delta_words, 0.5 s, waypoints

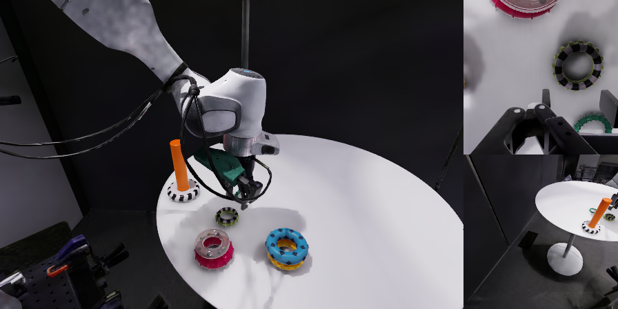R 6 428 516, -7 100 5, -69 -8 72, 57. Camera 494, -1 48 88, 100 2 0

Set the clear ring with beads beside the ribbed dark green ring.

R left 30 up 9 near 132 tipaway 4 tipleft 3 close 11
